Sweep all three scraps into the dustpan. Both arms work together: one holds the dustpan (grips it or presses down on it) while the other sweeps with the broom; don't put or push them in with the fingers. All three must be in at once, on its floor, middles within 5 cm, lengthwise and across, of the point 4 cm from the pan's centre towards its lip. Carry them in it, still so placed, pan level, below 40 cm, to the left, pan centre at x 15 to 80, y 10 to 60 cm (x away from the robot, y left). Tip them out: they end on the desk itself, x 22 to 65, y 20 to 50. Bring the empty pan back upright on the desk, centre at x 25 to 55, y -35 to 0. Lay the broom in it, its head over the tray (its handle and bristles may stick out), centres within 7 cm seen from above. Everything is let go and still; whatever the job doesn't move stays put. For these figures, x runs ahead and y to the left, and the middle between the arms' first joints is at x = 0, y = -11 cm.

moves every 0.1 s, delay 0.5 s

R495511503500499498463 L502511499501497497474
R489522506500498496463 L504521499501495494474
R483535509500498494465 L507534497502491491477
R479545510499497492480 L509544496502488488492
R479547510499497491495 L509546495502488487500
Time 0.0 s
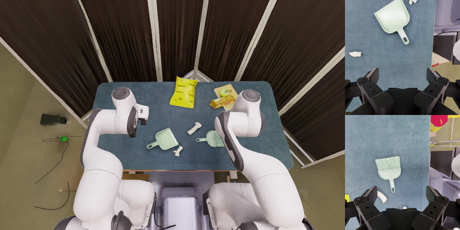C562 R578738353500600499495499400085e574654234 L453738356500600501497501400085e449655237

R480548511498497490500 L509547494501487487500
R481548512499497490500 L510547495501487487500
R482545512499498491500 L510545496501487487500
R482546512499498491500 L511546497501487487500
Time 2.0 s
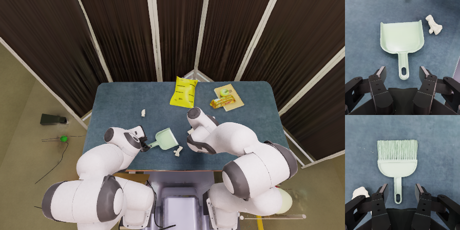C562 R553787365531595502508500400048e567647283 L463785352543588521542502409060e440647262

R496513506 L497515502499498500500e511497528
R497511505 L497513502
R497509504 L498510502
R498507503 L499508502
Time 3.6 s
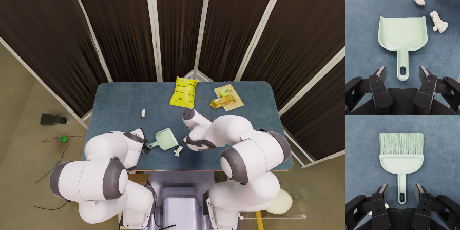C562 R551793367534594502508500400048e568649293 L463792353544587523545500411060e442646274

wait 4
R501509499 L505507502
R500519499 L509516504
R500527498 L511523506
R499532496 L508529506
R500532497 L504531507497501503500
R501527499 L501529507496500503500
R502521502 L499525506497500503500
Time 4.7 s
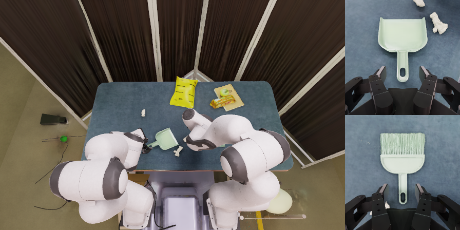C562 R551793368535594504509501400048e568650295 L465791353546586525546501411060e443646276

R501517504 L499522505498500502500
R501515504 L500519504
R501512503 L499516503
R501512503 L500515502
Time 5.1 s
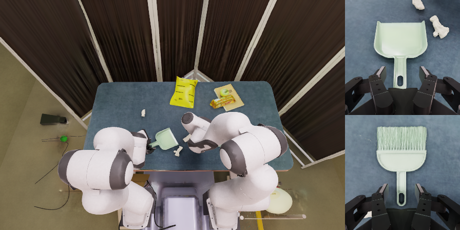C562 R550802366534594504509501400048e568652301 L469797355546585524546501411060e447647285

R501513502 L500515502
R500512503 L500514501
R500510502 L500513501
R500507502 L499511500
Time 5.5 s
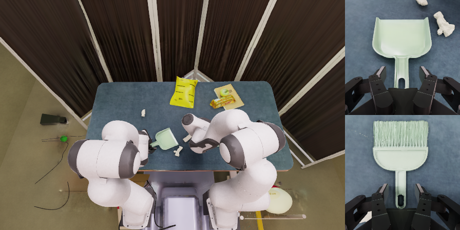C562 R551805366534594504509501400048e569654305 L470800356546586524546501411060e451648291

R500505503 L498510500
R501504503 L498509499
R501504502 L498508499
R500504502 L499508499
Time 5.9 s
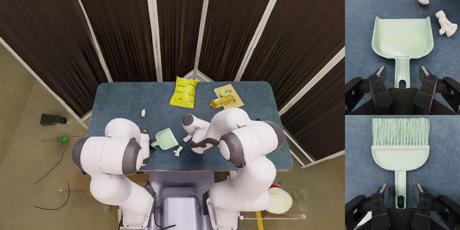C562 R551807366534594503509500400048e569655307 L471802356546586524546501411060e452648293

R499503501 L499506500
R499502500 L500504500
hold
hold
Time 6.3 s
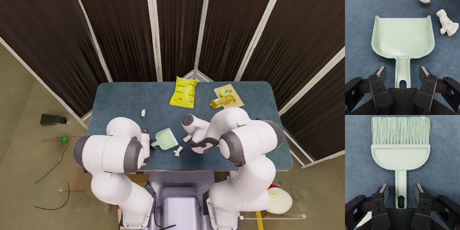C562 R551808367534594503508500400048e569655308 L470803356545586524546501411060e453649295

L500498500
L500497500
L500497500
L500497500
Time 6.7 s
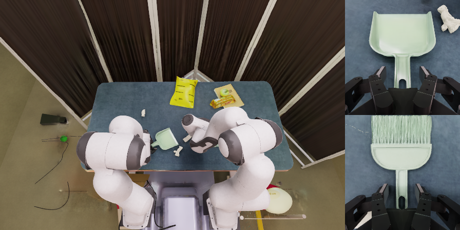C562 R551809367534594503509500400048e569656309 L470805356544587523546500411060e455649297

L500497500
L500497500
L500497500
R501499500500499500460 L500497500500500500460
R501499500500499500460 L500497500500500500460
R501499500500499500460 L500497500500500500460
R501499500500500500470 L500497500500500500460
R501499500500500500480 L500497500500500500465
R501499500500500500480 L500497500500500500465
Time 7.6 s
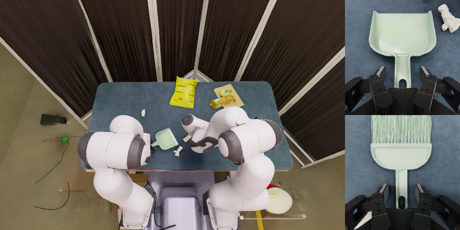C562 R551809367534594503508500400045e569656309 L470805356544587523546500411057e455649297

R501499500500500500480 L500498500500500500465
L499498499
L499499499
L499499498
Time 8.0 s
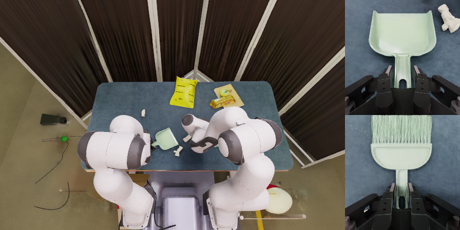C562 R551809367534594503509500400020e569656309 L470805356544587523546500411035e455649297

L499500498
R499485499500500502490 L499493498
R497471497500500505490 L499487497
R491463492499501512490 L499476497
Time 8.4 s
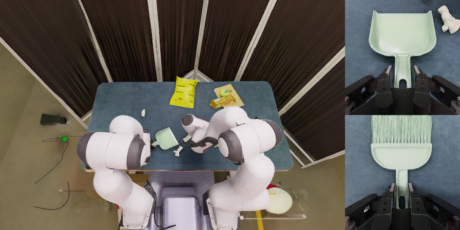C562 R551809367534594503509500400020e569656309 L470804357544587523546500411035e455649297

R488459486500501519490 L500466496500501500490
R487460481501502523490 L499464494500505500490
R488463477501502524490 L498465492501509501490
R489466475502502524490 L496473489501511501490
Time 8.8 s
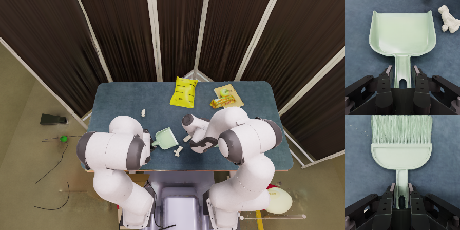C562 R550807368532595502508500400020e569654306 L470804357544587522545500411035e453649294

R486468476502502524490 L494481488501512502490
R483469476502502524490 L494487486499513503490
R480468477502501525490 L496490486498514503490
R478468477501501526490 L497491487497514502490
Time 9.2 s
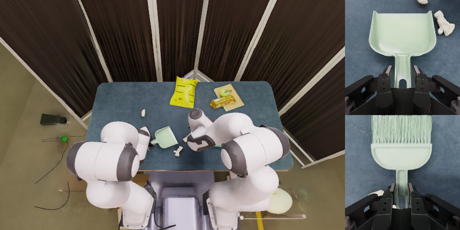C562 R544796365506600500505500400020e568649292 L469794357543589518538500408035e447647283

R477467477500501527490 L497491488497514502490
R476467477500501527490 L497491488497514502490
R476467477500502528490 L496491488497514503490
R475466477500502528490 L497491488497514503490
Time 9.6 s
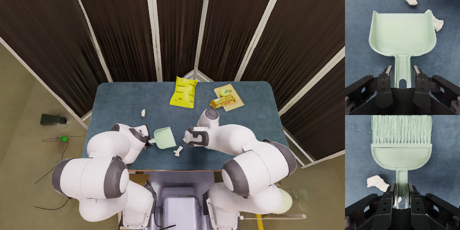C562 R540789361484599502502502400020e568647280 L466789356541590514527503404035e443646274

R474466477500502529490 L496492489497514503490
R473465477501502529490 L497500490497513502490
R474467479501501528490 L497507491497512502490
R478473482501501522490 L498509493497510501490
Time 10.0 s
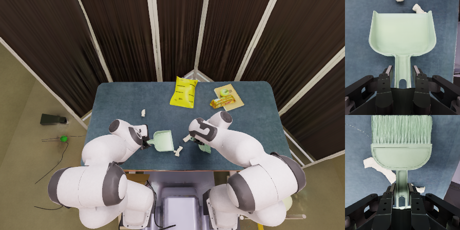C562 R535780356456590502498502400020e571646269 L464786353537593506510503400035e442646268

R480476485502501519490 L499515494497508500490
R481478487502501517490 L499520495497506499490
R481479488502501516490 L499524495496504499490
R483481489502501514490 L499526496496503499490e511498539
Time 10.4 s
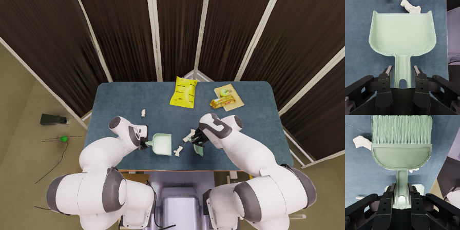C562 R530773352436577503495500400020e574646263 L462785352534594502499502400035e443647265

R485482490502501513490 L500526497497502499490
R486483491502501512490 L500525498497502500490
R486483491502501511490 L500524499497501500490
R486483492502501511490 L500524500497501499490
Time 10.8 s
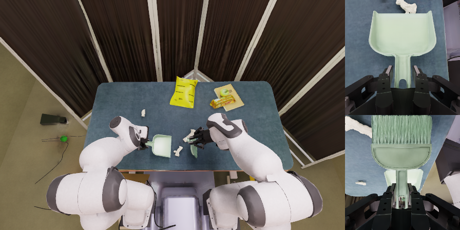C562 R527768349425566504494499400020e576647259 L462786351533594501494503400035e443646267

R486484492502501510490 L500522500497501499490
R488486493502500509490 L501519501497502499490
R490489495502500507490 L502516502497502499490
R491490496502500506490 L503513503497501499490
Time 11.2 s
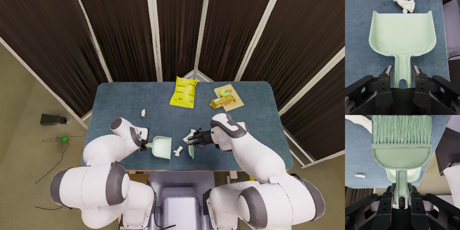C562 R525766348420560505493498400020e577647258 L462789350533594500493502400035e444646270

R491491496502500505490 L503512503
R491491496502500505490 L503512503
R492492496502500504490 L502512502
R495494497 L500512499497501500490
